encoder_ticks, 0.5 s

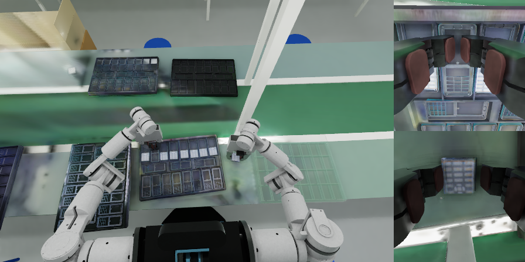R joints 152 -81 39 87 56 -118 70, 488 -288 18, 0 1 -100, 21 98 1, 67. L joints -142 -89 142 -76 -41 106 -57, 582 237 7, 1 -1 -100, 5 -100 1, 25. Camera 48 -6 1288, 45 -3 -89, -5 -100 1
3774,1129,2493,3043,2687,702,2842,67,438,1039,3669,1188,1578,3256,1396,25

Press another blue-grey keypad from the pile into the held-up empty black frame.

3770,1131,2493,3044,2685,705,2840,61,438,1039,3669,1188,1578,3256,1396,29
